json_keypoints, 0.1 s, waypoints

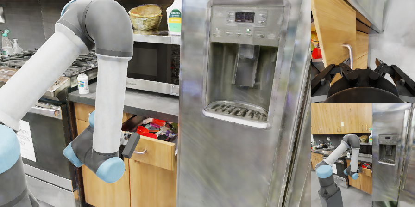R 508 55 -120, 52 7 -85, -84 -11 -52, 85. Camera -221 -554 496, 78 51 -37, 55 -84 0
{"arm": {"points": [445.3, 46.6, -17.6, 552.1, 60.3, -92.2, 463.4, 49.3, -147.3]}}

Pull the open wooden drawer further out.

{"arm": {"points": [416.3, 41.8, -17.0, 521.6, 55.1, -93.7, 431.9, 43.7, -147.0]}}
